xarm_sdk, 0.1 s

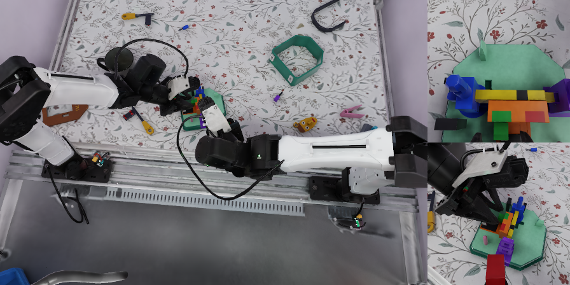R 120 8 160, 69 44 -57, 56 -83 3, 5. L 231 85 53, 18 -71 -68, -97 -26 1, 28. Camera -154 -21 854, 31 2 -95, 8 -100 1
right.set_servo_cartesian([119.8, 8.5, 159.6, 177.0, -55.3, 36.3])
right.set_gripper_position(50)
left.set_servo_cartesian([230.8, 85.0, 52.8, 179.3, -46.9, -74.5])
left.set_gripper_position(254)

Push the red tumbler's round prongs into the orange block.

right.set_servo_cartesian([142.9, 27.7, 162.8, 158.2, -60.6, 57.9])
right.set_gripper_position(0)
left.set_servo_cartesian([228.4, 101.3, 79.5, 173.9, -46.5, -69.5])
left.set_gripper_position(274)
